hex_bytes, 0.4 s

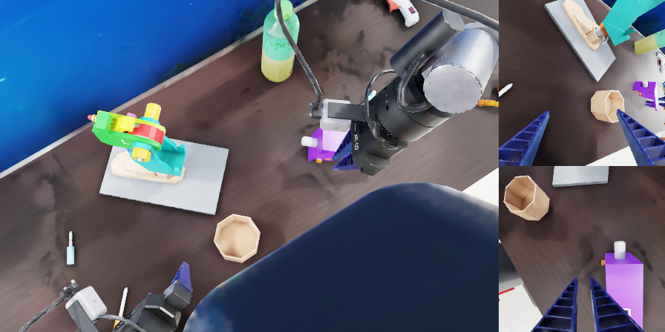R 150 785 247, -48 86 -17, 5 22 97, 18. L -131 771 43, 11 68 73, 65 -60 47, 94. Camera 878, 0 96 29, 100 0 0

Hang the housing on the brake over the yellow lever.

800800800800800800D0988862868E99D8BCB74159
